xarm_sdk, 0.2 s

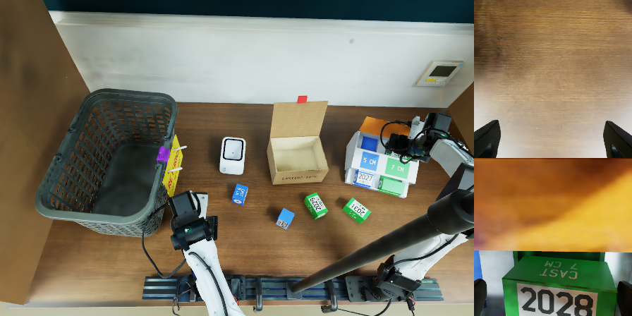R 453 -415 123, 53 -14 -84, -26 -97 -1, 94. L 166 294 104, 42 1 -91, 2 -100 0, 75. Camera -119 211 940, 54 -3 -84, 0 -100 4
right.set_servo_cartesian([452.6, -414.7, 123.4, -179.4, -33.3, -15.4])
right.set_gripper_position(803)
left.set_servo_cartesian([166.1, 294.5, 103.5, -179.8, -24.8, 1.3])
left.set_gripper_position(644)

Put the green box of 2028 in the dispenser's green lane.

right.set_servo_cartesian([455.4, -402.1, 107.5, -179.8, -31.8, -15.3])
left.set_servo_cartesian([166.1, 294.2, 103.6, -179.8, -24.9, 1.2])
left.set_gripper_position(645)
